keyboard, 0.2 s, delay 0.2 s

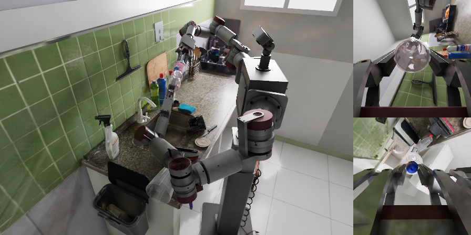R 30 433 1189, -21 34 -92, 84 54 1, 26. L -13 499 1026, 21 -34 92, -9 93 37, 58. Camera 1040, 0 56 83, 100 0 0

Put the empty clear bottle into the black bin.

R> i1 q2 j5 x26 L> x41
